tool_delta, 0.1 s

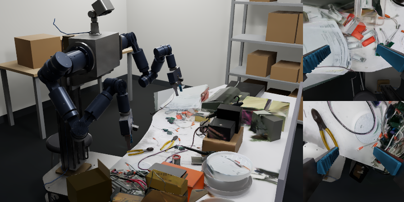R -108 777 1501, 13 99 -3, -5 -3 -100, 69. L 190 726 2173, 26 96 -10, -35 0 -94, 92. Camera 884, 0 34 94, 100 0 0

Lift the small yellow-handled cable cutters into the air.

R531447521502494484488 L500500500
